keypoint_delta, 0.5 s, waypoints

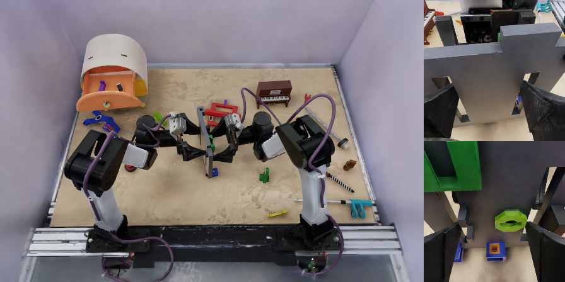R -2 878 465, -98 1 -19, -19 1 98, 84. L -26 837 466, 99 3 10, 10 -3 -99, 77. Camera 966, 0 87 49, 100 0 0

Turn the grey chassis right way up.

R503503504498498505500497496 L502500499498500505504499485
